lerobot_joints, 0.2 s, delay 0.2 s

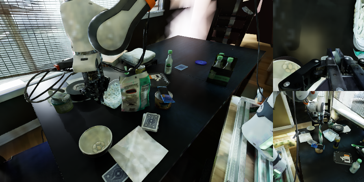R joints -18 37 44 -109 -34 132 -136, 569 241 119, -2 0 -100, 1 -100 0, 11. Camera 185 486 467, 50 -64 -58, -80 -59 -3
{"j1.pos": -17.7, "j2.pos": 37.2, "j3.pos": 43.8, "j4.pos": -109.5, "j5.pos": -33.5, "j6.pos": 131.9, "j7.pos": -135.5, "grip.pos": 13}

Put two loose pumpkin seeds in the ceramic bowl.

{"j1.pos": -12.8, "j2.pos": 35.3, "j3.pos": 45.1, "j4.pos": -109.5, "j5.pos": -33.0, "j6.pos": 130.8, "j7.pos": -128.6, "grip.pos": 0}
